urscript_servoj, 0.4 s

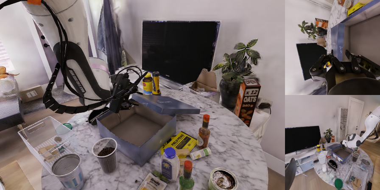R joints -40 29 48 -131 -138 134 46, 644 41 201, 81 -26 -52, -51 9 -85, 54. Camera 160 -420 578, 66 59 -47, 64 -77 -7
servoj([-0.6920, 0.5126, 0.8373, -2.2856, -2.4163, 2.3359, 0.7955])
rq_move(97)

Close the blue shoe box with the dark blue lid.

servoj([-0.7162, 0.5699, 0.7944, -2.2573, -2.5705, 2.3725, 0.8070])
rq_move(98)
